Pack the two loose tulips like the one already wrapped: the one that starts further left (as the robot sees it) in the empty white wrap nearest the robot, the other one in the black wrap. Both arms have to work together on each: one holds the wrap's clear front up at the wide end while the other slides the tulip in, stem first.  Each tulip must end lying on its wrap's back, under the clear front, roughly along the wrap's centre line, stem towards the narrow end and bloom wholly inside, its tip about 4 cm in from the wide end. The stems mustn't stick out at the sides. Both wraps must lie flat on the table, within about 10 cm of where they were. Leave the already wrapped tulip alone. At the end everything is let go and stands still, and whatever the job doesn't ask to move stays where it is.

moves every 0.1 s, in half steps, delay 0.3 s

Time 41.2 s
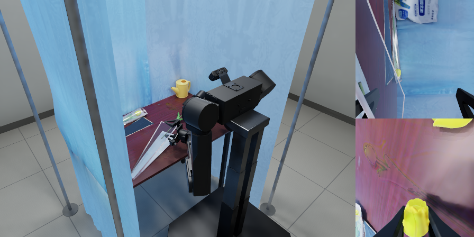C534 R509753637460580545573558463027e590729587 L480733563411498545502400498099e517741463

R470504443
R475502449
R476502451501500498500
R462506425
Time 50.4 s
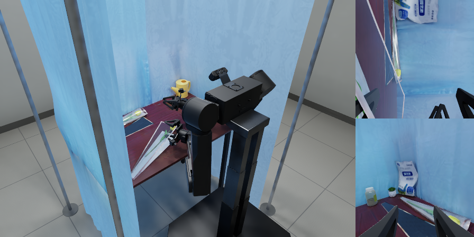C534 R475717609403481488487503599045e597721600 L480733563411498545502400498099e517741463

R536576504515476473500e501486514
R542572507512478474500e504488514
R543568511509480474500e501488514
R546560511508482475500e502488513
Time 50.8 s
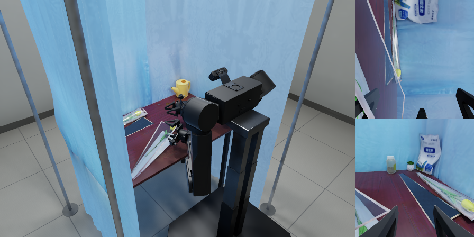C534 R480730605406500465466493594045e597718603 L480733563411498545502400498099e517741463

R545552512505484475500e502490510
R542544512503486479500e502490510
R535536514502490483500e501492508
R531528513502494486500e502494507
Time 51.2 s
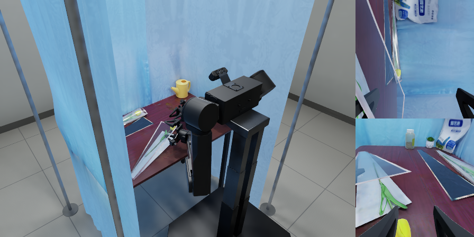C534 R490745602418523448446494584045e597716606 L480733563411498545502400498099e517741463

R522518514501498490500e505496504
R515510513e502496504
R505504512e500498503
R504502511
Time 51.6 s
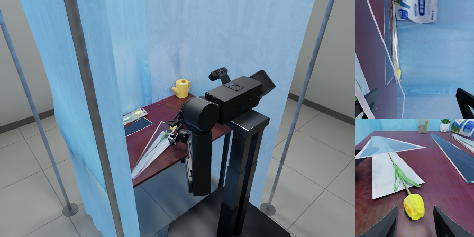C534 R496751602424531443439498580045e597715607 L480733563411498545502400498099e517741463

R502502507
R501502508
R502502507
R502500507
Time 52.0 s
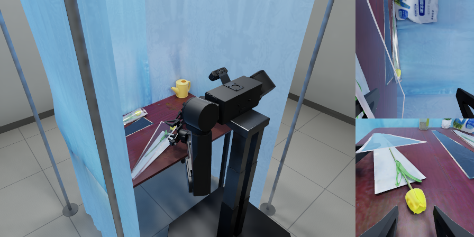C534 R497752603425533443439499579045e598715607 L480733563411498545502400498099e517741463

R500498506
R499498504
hold
hold
hold
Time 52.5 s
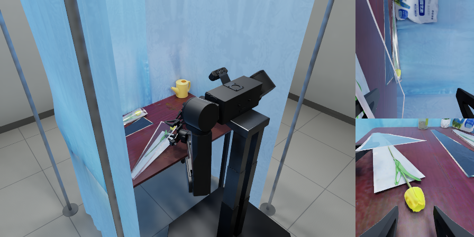C534 R497752604424533443440499580045e598715607 L480733563411498545502400498099e517741463

hold
R491508489500504500500
R483516480500508500500
R487512473
R487518457494500500500
R478516455
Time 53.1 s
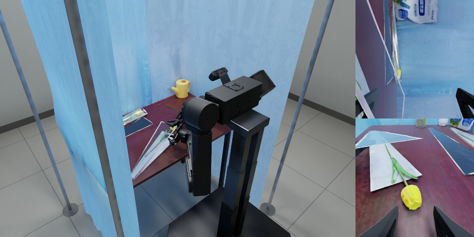C534 R496753606423534446442498582045e598715607 L480733563411498545502400498099e517741463

R478508458495498503500
R481510460
R486514464
R483514462494496500500
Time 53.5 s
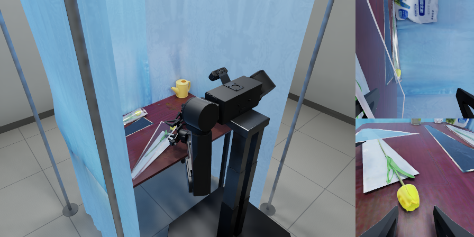C534 R494755604421534449445498583045e597717605 L480733563411498545502400498099e517741463

R483516462
R483518464
R485518466
R488514468
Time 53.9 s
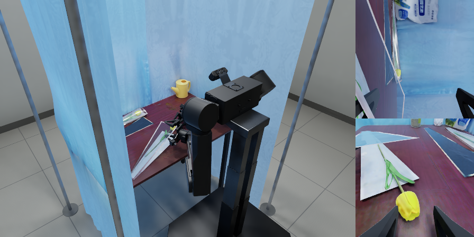C534 R492755603421533449445498584045e596717604 L480733563411498545502400498099e517741463

R489510472
R492508475
R492508475
R491508474
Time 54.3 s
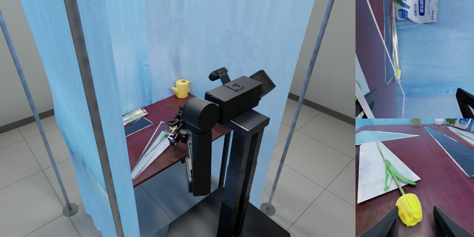C534 R491756601421533449445499584045e594718603 L480733563411498545502400498099e517741463

R492508472
R494506479
R501506490
R502506494
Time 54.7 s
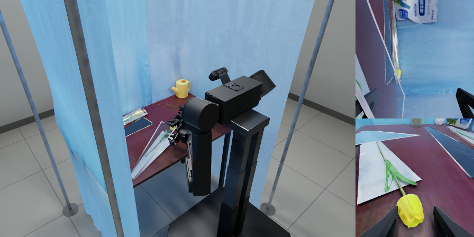C534 R490756600421533448445499583045e594718603 L480733563411498545502400498099e517741463

R502506494
R502504494
R500502497500500500495
R498498499500500500495
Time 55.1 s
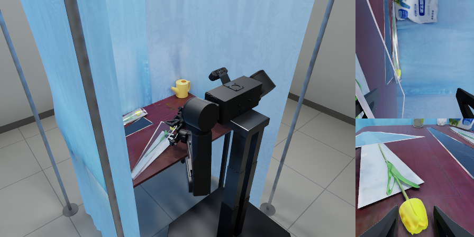C534 R489757598422533447444500583045e593719602 L480733563411498545502400498099e517741463

R498498499500500500494
R498496499499500502494
R500498500500500500494
R500498500500500500494
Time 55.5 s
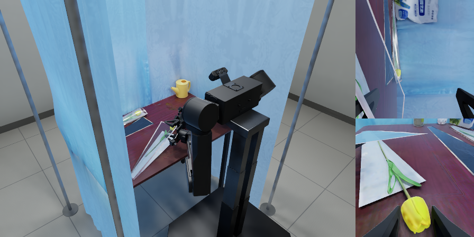C534 R490757598422533447444500583040e593719602 L480733563411498545502400498099e517741463

R500498500500500500494
R499498502500500500494
R499498502502500501494
R499498502502500501495
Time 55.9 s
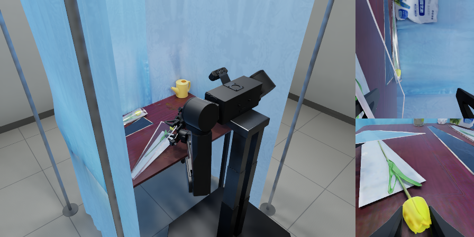C534 R490758598422533447444500583030e593719602 L480733563411498545502400498099e517741463

R500498500500500500495
R500498500500500500507
hold
hold
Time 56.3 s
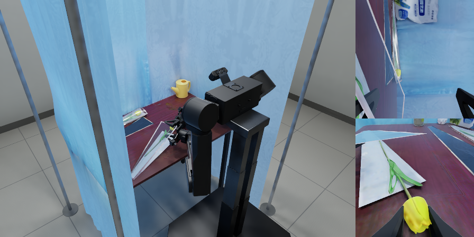C534 R490757598422533447444500583029e593719602 L480733563411498545502400498099e517741463

hold
R500492500 L500498500
R500486500503500500500 L500496500
R498480499 L500496500
R500480497503500500500
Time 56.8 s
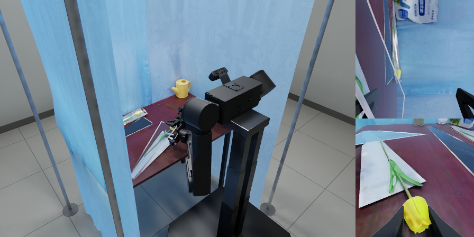C534 R490757598422534447444500583029e593719602 L480733563411498545502400498099e517741463

R501488480504494498500
R498490462503488500500
R490496450500488500500
R482498445500492500500
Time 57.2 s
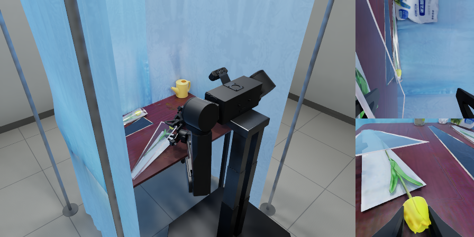C534 R489755597423536448443498582029e594720601 L480733563411498545502400499099e517741463

R483502449500494500500
R488500458
R489502472
R490500475
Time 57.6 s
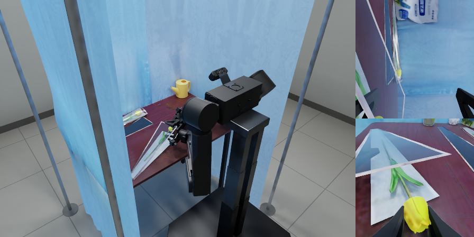C534 R487754587427537443438497578029e592721599 L480733563411498545502400499099e517741463

R490500478
R493500481
R493500481
R493502481
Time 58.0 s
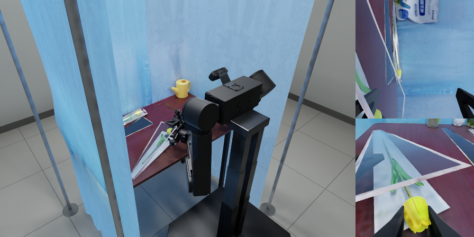C534 R485754583427537443438497578029e591723597 L480733563411498545502400499099e517741463

R494502479
R496502483
R498500490
R500500494
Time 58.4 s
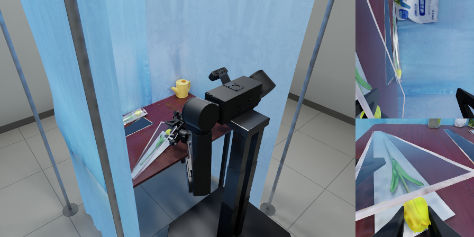C534 R484754581427537443438497578028e590724595 L480733563411498545502400499099e517741463

R498500496
R498500496
R500500494
hold
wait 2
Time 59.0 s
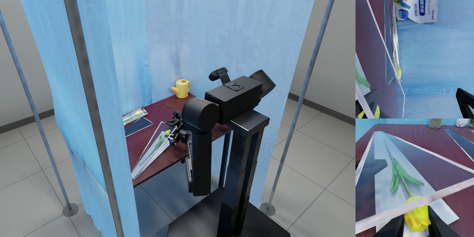C534 R483754580427537443437497578028e590724595 L480733563411498545502400499099e517741463

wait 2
R500502497500496500500
R498504496500494500500
R496504499501492498500
R495504503501492498500
R489500507503494500500
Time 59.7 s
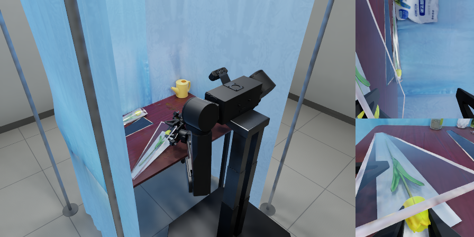C534 R483755578428536441436498577028e589724595 L480733563411498545502400499099e517741463

R487500502503494500500
R487500494
R485500493
R488498495
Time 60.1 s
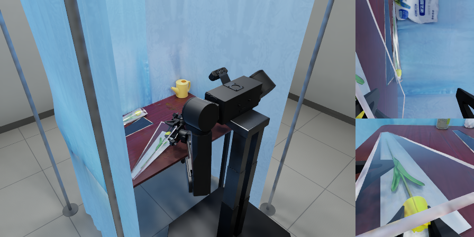C534 R483756576431536438433499574028e587723595 L480733563411498545502400499099e517741463

R491500495
R494502495
R492502491
R494504492
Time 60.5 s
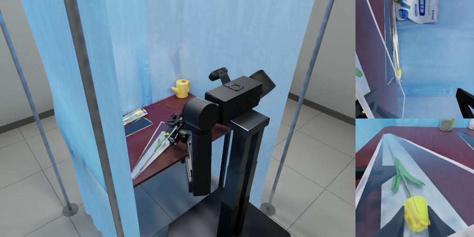C534 R481756573432536436431499573028e585723595 L480733563411498545502400499099e517741463

R497506492499498502500
R501510496499500502507
R502512501
R504512501
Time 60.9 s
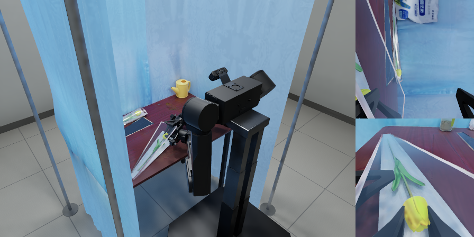C534 R480755572432535436431498573028e584724594 L480733563411498545502400499099e517741463

R503510503500500497514
R502508501500500497511
R502508501501500498506
R503506503
